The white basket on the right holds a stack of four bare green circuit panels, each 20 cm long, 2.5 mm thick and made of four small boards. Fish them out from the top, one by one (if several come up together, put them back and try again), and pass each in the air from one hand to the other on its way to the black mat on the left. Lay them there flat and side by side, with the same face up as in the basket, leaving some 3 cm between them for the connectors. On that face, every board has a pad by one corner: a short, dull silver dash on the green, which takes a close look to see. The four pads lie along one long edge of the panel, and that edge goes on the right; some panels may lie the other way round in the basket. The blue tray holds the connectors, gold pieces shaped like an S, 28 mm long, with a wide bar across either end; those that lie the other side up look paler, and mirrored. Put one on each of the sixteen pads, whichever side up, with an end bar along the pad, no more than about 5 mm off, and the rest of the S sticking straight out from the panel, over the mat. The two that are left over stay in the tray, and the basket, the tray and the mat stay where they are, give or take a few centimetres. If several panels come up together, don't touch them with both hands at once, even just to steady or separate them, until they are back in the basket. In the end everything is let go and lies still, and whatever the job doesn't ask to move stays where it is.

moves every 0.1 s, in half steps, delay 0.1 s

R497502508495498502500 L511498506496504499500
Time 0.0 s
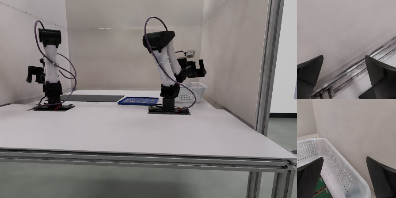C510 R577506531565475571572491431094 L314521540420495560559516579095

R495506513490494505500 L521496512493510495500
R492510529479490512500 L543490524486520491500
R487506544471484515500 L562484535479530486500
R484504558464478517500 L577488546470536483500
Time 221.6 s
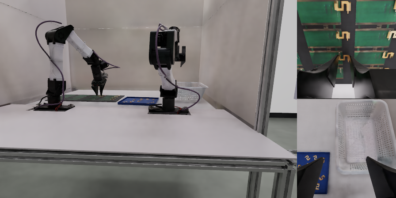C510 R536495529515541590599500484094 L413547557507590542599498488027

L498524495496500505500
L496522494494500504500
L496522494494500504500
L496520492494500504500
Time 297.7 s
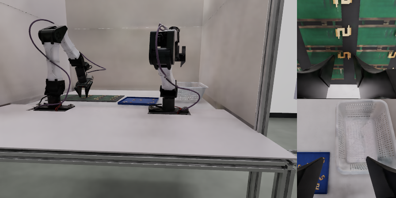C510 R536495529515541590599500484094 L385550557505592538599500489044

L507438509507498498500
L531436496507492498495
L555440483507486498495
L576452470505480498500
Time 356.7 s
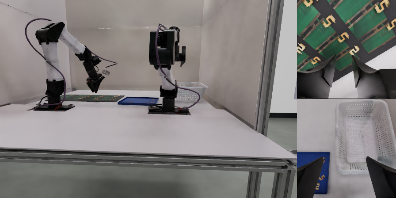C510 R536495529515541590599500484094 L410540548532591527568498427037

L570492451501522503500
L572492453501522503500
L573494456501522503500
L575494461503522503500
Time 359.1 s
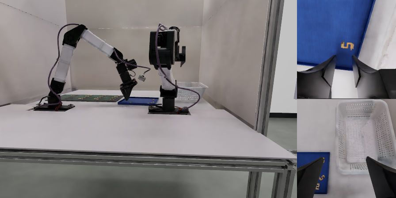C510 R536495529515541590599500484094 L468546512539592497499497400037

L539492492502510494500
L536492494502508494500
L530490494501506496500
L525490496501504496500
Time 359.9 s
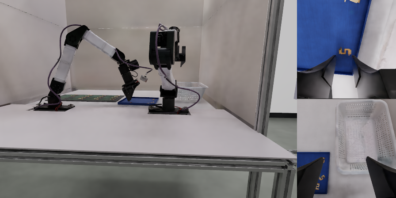C510 R536495529515541590599500484094 L471547511539592496495498400037

L515492499
L507496498
hold
L496502499
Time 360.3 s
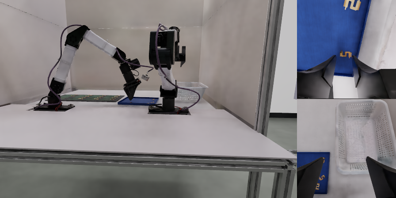C510 R536495529515541590599500484094 L474545511541591496494498400037

L496502499
hold
hold
hold
hold
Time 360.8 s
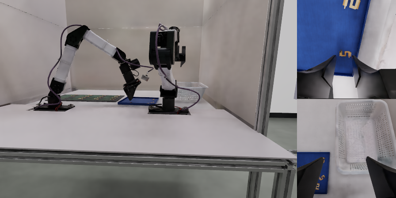C510 R536495529515541590599500484094 L473546511540591496494498400037

L500502500
L500506500
L498512499
L498518499
L498516499500502500500
L496522499
L494526498
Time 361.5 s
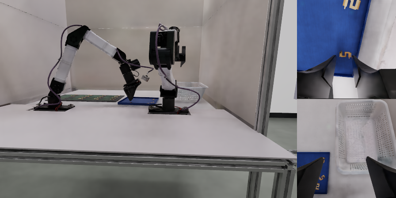C510 R536495529515541590599500484094 L474546511540591496494498400037

L494526498
L492526497
L492524497
L492520497
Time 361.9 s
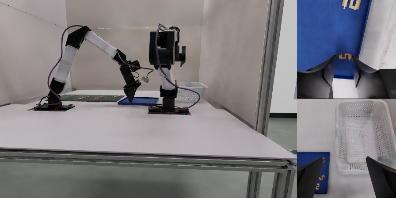C510 R536495529515541590599500484094 L474548511540591496493498400037

L492518497
L492516497
L492514497
L492512497
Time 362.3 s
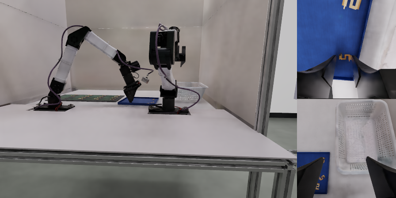C510 R536495529515541590599500484094 L473549511540591496493498400037

L498506499
hold
hold
hold
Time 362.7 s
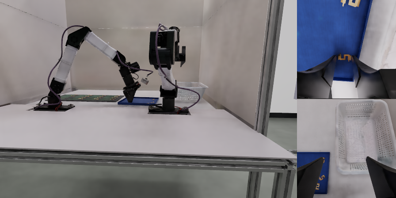C510 R536495529515541590599500484094 L473550511540591495493498400037

hold
hold
L498502499500500500494
L498502499500500500494
L498500499500500500488
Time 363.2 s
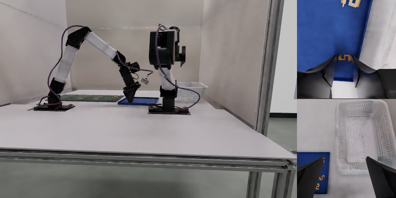C510 R536495529515541590599500484094 L473550511540591495493498400034

L500500500500500500488
L498500499500500500488
L497500501500500500488
L497500501500500500494
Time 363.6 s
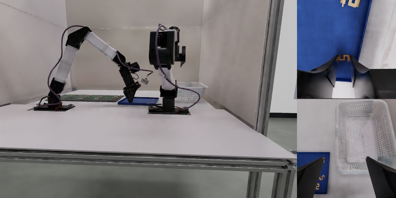C510 R536495529515541590599500484094 L473550511540591495493498400027

L498500499500500500494
L498486499500500500494
L498472499500500500504
L497466501
L497462501
L499450502
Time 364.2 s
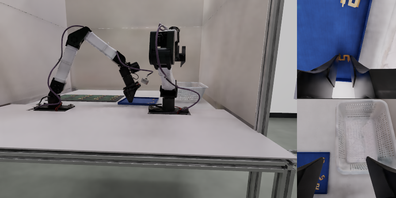C510 R536495529515541590599500484094 L473550511540591495493498400027

L502438501
L492428510501494496500
L485422518503490492500
L460428530503480492500
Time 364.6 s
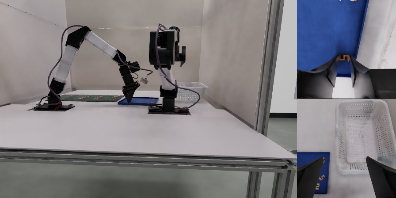C510 R536495529515541590599500484094 L471548510537593494493496400027

L439436540505470493500
L424456547504464495500
L416468551503460497500
L417472554503458497500
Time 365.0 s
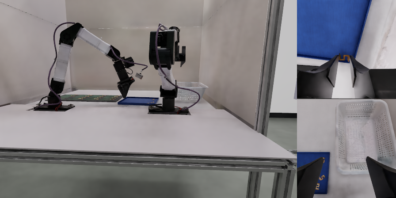C510 R536495529515541590599500484094 L462543513539592497501497400027

L421472557506456496500
L423470562506456494500
L424470560508456494500
L422472559508456494500
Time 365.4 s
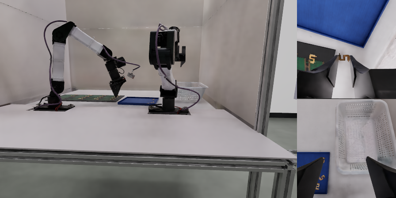C510 R536495529515541590599500484094 L448542519537593503519496402027

L420474559508456494500
L418474558508456494500
L418476558508458494500
L419476556508458496500
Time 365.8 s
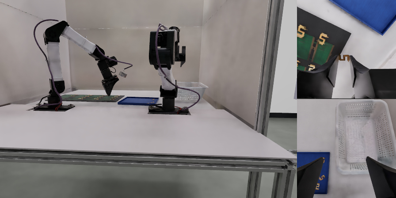C510 R536495529515541590599500484094 L436541525537592511537496407027

L417480555507458498500
L416482553507458498500
L410484551506458500500
L407484548504460499500
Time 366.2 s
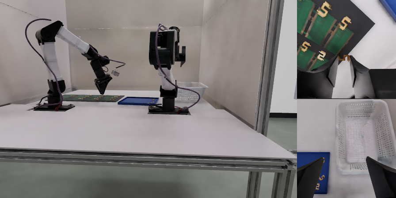C510 R536495529515541590599500484094 L423540532535592519553497415027

L407484548504460501500
L406486545504462501500
L408488539504464501500
L408488538504466501500
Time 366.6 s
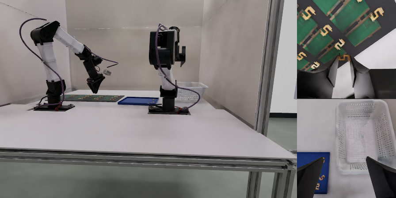C510 R536495529515541590599500484094 L410540539530592526570497428027

L408488538504468501500
L410488538504468501500
L411490536502468501500
L413490535502470501500
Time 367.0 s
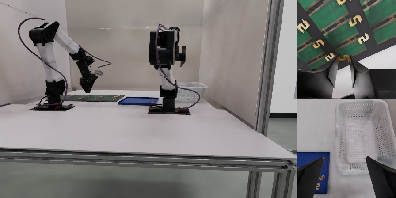C510 R536495529515541590599500484094 L396540546524592532582498443027

L413492537503470499500
L414492540501470498500
L414496544501470498500
L416494551504470499500
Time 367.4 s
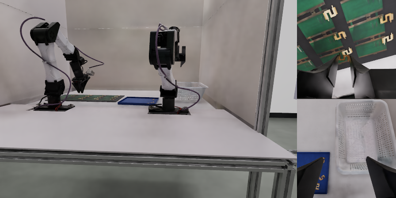C510 R536495529515541590599500484094 L382541549518592534591498458027

L418488558508470501500
L423488562511472500500
L431488558513476500500
L441490553510480501500
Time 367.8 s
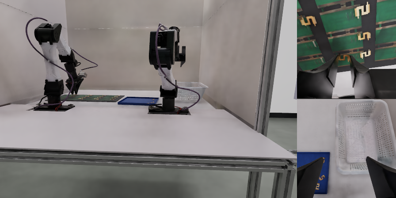C510 R536495529515541590599500484094 L370544553512593534596497473027

L451488548510484501500
L458486547512486502500
L466484543512488502500
L470482538510490501500
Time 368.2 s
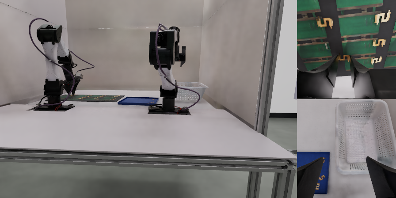C510 R536495529515541590599500484094 L364546556510593535598497481027

L470482536510490501500
L470482536510490501500
L468482535510488501500
L470482536510490501500
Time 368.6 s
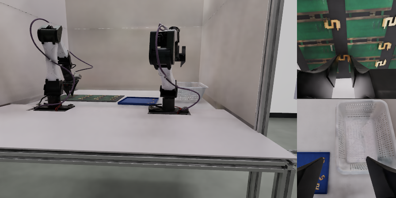C510 R536495529515541590599500484094 L362547557508593536599497484027

L473482535510490501500
L478480532510492501500
L481478529510492501500
L484478528508494501500
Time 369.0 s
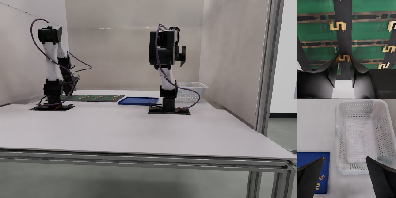C510 R536495529515541590599500484094 L360548558508593537599497486027

L486478527508494501500
L486478527508494501500
L486476527508494501500
L488480523508494501500
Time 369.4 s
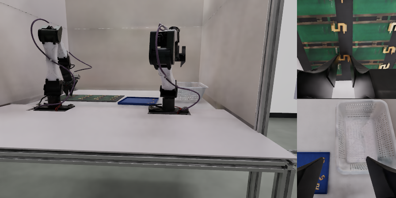C510 R536495529515541590599500484094 L359547560507592538599498487027

L492488512
hold
hold
hold
